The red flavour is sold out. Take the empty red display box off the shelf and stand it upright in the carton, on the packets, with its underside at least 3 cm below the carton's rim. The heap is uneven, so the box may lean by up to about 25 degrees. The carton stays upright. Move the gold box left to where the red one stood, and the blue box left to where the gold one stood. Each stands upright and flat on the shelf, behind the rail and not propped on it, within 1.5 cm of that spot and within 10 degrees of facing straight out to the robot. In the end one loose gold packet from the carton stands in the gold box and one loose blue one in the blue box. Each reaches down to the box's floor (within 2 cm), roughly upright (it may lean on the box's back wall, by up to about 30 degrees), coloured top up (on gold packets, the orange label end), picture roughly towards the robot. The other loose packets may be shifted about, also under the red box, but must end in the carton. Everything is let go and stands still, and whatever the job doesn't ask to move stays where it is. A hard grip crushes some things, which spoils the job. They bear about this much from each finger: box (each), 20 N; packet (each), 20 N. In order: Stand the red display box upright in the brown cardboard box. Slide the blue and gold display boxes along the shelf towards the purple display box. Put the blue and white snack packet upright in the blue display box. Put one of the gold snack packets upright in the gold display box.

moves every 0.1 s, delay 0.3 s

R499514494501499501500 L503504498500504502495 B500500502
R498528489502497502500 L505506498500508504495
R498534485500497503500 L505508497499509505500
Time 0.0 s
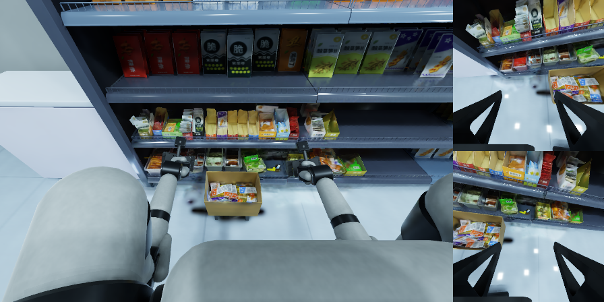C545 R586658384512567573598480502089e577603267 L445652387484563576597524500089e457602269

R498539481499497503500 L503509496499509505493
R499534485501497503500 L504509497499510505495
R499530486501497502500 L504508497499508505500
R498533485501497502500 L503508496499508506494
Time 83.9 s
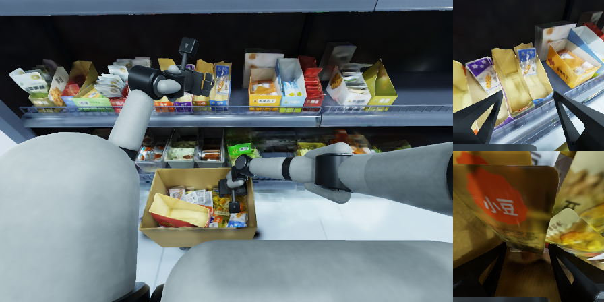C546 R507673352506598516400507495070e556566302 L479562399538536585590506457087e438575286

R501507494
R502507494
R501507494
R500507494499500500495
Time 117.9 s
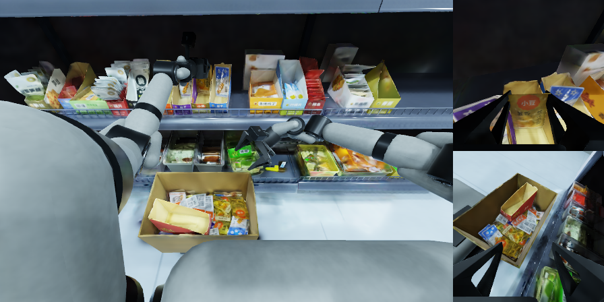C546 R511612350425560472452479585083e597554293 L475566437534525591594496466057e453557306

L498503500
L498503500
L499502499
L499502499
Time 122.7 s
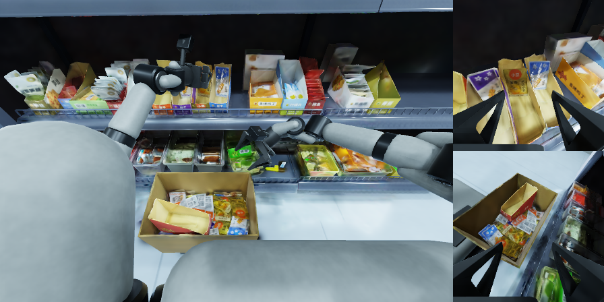C546 R511612350425560472452479585083e597554293 L476563410537530588592501461079e435569291

L502501482500501502500e498512491
L501504486499501502500e501512493
L501505489
L504502491
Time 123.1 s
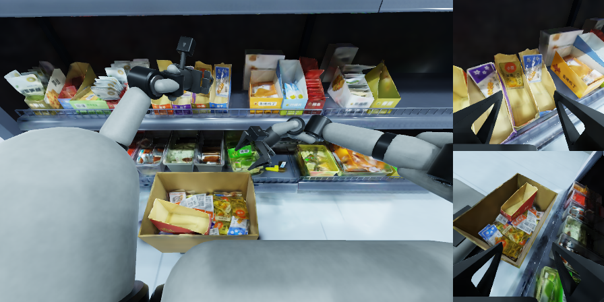C546 R511612350425560472452479585083e597554293 L476564402537533587591505460087e432571286

L502502492500501501500
L502502492
L501502492499501501500
L501502493e503508498
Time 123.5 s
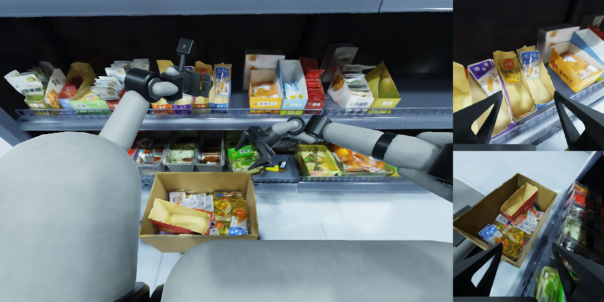C546 R511612350425560472452479585083e597554293 L477564398537534586591506459087e431574284

L500502496e504508499
L501503498
L502502499
L501502499
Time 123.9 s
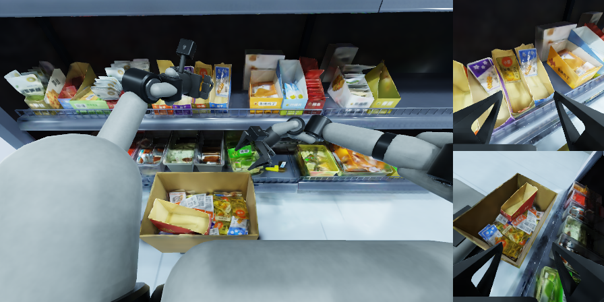C546 R511612350425560472452479585083e597554293 L477564396537535586591507458087e431575283

hold
hold
hold
hold
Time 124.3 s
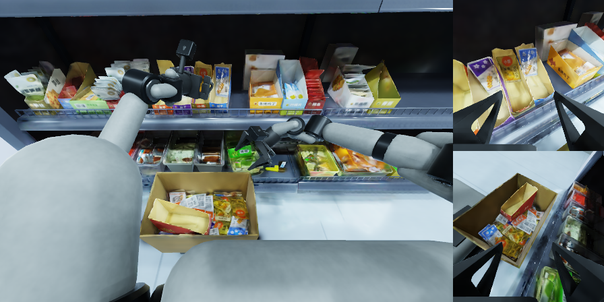C546 R511612350425560472452479585083e597554293 L477564395537535586591507458087e431576283

hold
hold
hold
hold
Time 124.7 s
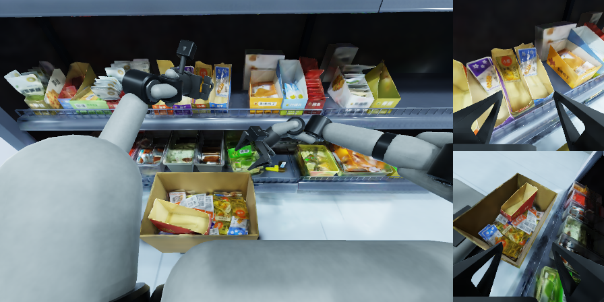C546 R511612350425560472452479585083e597554293 L477565395537535586590507458087e431576283

hold
hold
hold
hold
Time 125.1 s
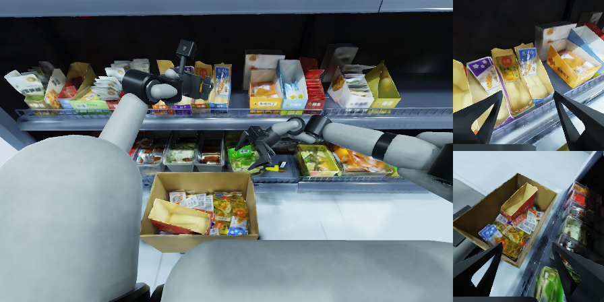C546 R511612350425560472452479585083e597554293 L477565395537535586590507458087e431576283

hold
hold
